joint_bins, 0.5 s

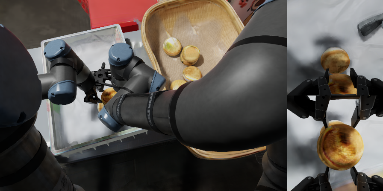R joints -39 -123 -111 -33 92 -32, 458 77 107, 1 7 -100, 99 -12 0, 48. L joints -81 -113 -127 -33 77 -74, 469 176 113, -2 -24 -97, 99 -12 1, 49. Camera 72 -11 894, 45 0 -89, -2 -100 -1

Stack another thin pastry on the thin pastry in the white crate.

131 120 130 134 128 131 139 132 120 125 137 128 132 141
